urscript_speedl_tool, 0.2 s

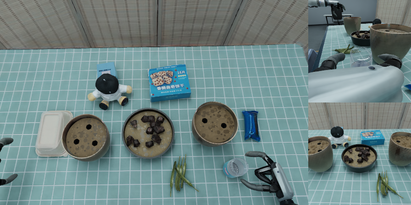R 291 757 80, -94 15 30, 31 0 95, 75, tips -1 89 136, -8 155 145, -13 84 77, -31 89 70, -47 89 61. L -440 687 101, 35 81 47, -6 -48 87, 96, tips -1 70 144, 10 156 152, 17 85 87, 30 82 75, 47 84 65. Camera 861, -1 92 39, 100 1 0

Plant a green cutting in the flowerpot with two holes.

speedl(in_tool([0.134, 0.002, -0.022, 0.00, 0.01, -0.01]), a=5) # right
rq_move(51) # right
set_thumb([0.000, 0.000, 0.000]) # right
set_index([0.000, 0.000, 0.000]) # right
set_middle([0.000, 0.000, 0.000]) # right
set_ring([0.000, 0.000, 0.000]) # right
set_little([0.000, 0.000, 0.000]) # right
speedl(in_tool([0.000, 0.000, 0.000, 0.00, 0.00, 0.00]), a=5) # left
rq_move(2) # left
set_thumb([0.000, 0.000, 0.000]) # left
set_index([0.000, 0.000, 0.000]) # left
set_middle([0.000, 0.000, 0.000]) # left
set_ring([0.000, 0.000, 0.000]) # left
set_little([0.000, 0.000, 0.000]) # left
